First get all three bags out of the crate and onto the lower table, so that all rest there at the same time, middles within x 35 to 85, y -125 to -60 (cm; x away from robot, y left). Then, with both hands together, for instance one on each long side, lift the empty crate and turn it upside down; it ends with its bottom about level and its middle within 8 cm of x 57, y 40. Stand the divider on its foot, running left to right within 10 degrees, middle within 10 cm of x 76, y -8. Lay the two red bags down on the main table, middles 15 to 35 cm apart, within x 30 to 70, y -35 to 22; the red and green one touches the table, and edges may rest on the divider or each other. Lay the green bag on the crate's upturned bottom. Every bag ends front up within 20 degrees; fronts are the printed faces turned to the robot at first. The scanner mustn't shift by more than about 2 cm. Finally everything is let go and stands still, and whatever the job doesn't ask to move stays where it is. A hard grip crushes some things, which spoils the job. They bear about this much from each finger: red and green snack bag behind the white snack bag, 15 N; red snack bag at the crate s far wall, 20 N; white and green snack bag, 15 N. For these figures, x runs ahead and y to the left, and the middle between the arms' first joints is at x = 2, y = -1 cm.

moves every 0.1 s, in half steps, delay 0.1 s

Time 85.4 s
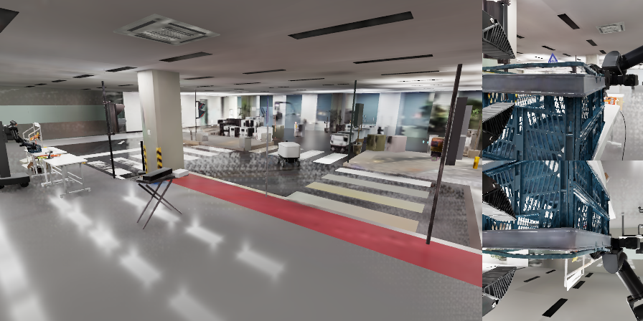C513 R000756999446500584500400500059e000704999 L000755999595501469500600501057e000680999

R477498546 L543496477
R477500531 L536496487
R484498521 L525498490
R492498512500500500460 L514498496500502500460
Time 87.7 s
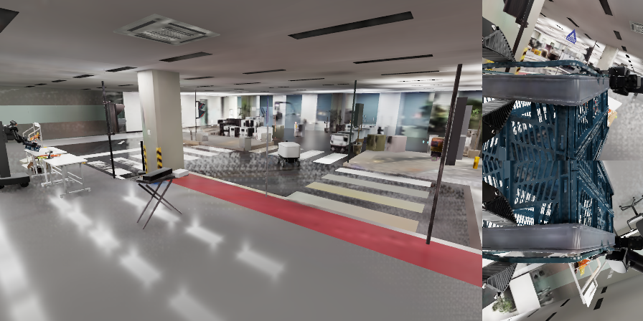C513 R000744999443517580529413539046e000703999 L000744999593517468471587461046e000671999

R487488496466498526490 L492484503467502524490
R489486498466500526490 L493484505467502524490
R490494499466500526490 L493492505466502526490
R490498499467500524490 L493500505466502526490
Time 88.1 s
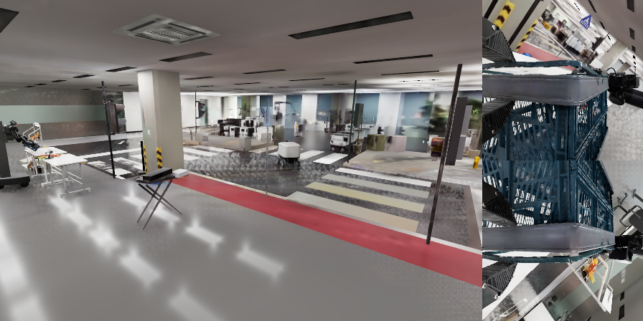C513 R000742999439525575545433559046e000698999 L000741999589525461455567441046e000669999

R492500500467500524490 L493502505467500524490e500500500
R494498500467500524490 L494500503467500524490e496498499
R494500500469498526490 L494502503467502524490
R496498502470498527490 L496500504466502523490
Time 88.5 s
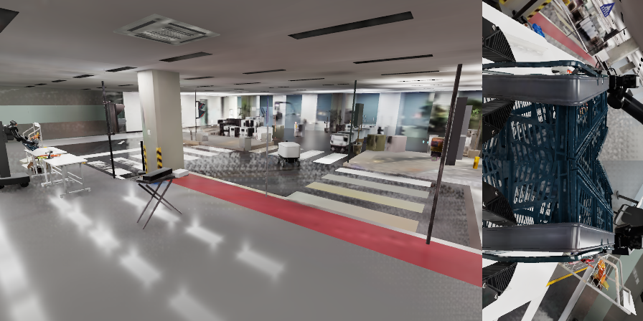C513 R000742999433530568555460573046e000696999 L000741999583530453444541427046e000669999

R497500503473498532490 L496498504460504518490
R499498501476498538490 L497498503457506512490
R499502501478498539490 L496504504458504511490
R499504504478500539490 L493506502455504511490
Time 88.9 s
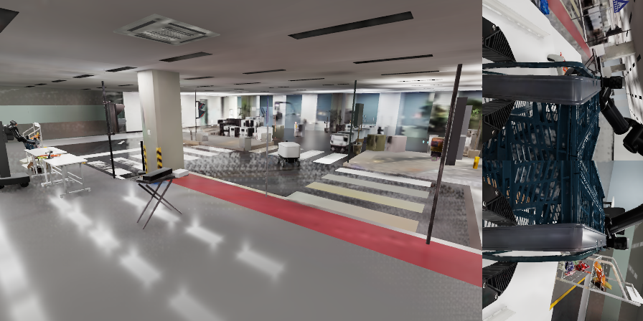C513 R000741999425524562560486579046e000696999 L000740999579524444440514422046e000671999

R499504504476502541490 L494504503455502511490
R502502504478504539490 L496502502455500511490
R503502503478506539490 L496500502455498511490
R503504503476506541490 L496500502457498512490
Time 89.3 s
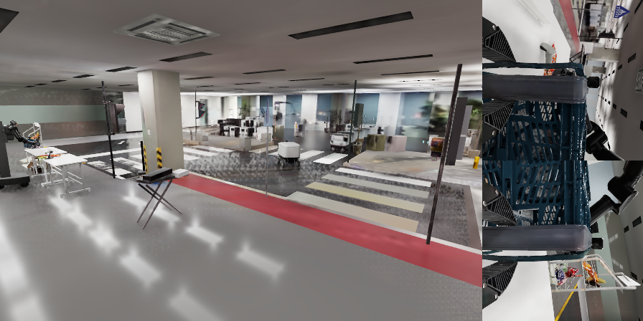C513 R000741999420510560560518578046e000699999 L000740999578510438440482422046e000676999

R502508504478508539490 L497504503457496512490
R503510506478510539490 L497504506455494511490e502522489
R503518503475512539490 L497514503457494512490e504526487
R501526501475512539490 L497518506457492512490
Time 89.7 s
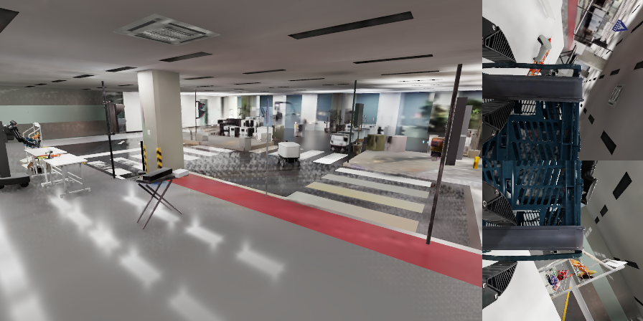C513 R000741999423496563554548569046e000701999 L000742999580497440446452431046e000680999

R501530501476514538490 L497522506457490512490
R503530503475516537490 L496524504457488515490
R503538503475516537490 L496530504458488516490
R503544503473516535490 L497536506458488516490
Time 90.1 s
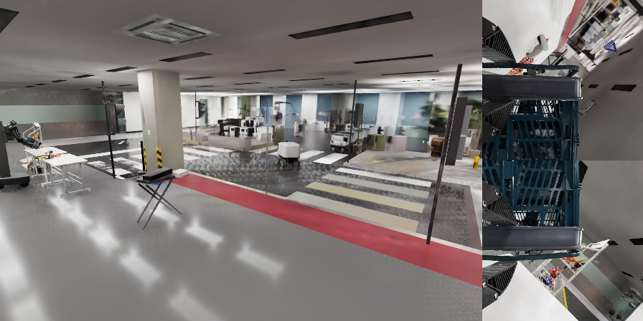C513 R000747999433486573541575552046e000704999 L000747999586487451459425449046e000685999

R501554501471518535490 L496544504460486518490
R503558500470520533490 L497546503460484518490
R501562499470520533490 L497548503461484519490
R503562497469520531490 L499550501463484520490
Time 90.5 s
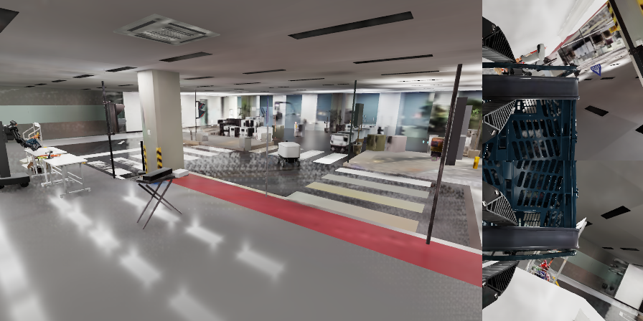C513 R000756999447485584524592531046e000707999 L000758999593487465476408470046e000689999

R504560496467520530490 L500546503463482523490e485514484
R504558493467520530490 L500542500463480523490e477508487
R503552494466514529490 L500536503464484522490
R504552493465506527490 L501536501466492523490
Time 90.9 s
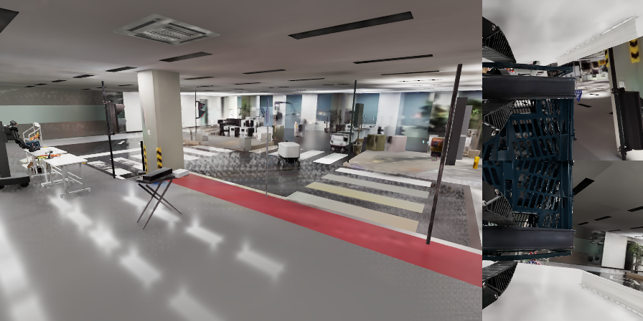C513 R000767999461496592504600506046e000709999 L000768999598498479497400495046e000691999

R504548493469502523490 L504530504471498520490
R504544496473502518490e495506514 L505526507475500518490
R504534496477500517490e496506513 L506518508480498517490
R507526495479500514490 L505512507482498514490
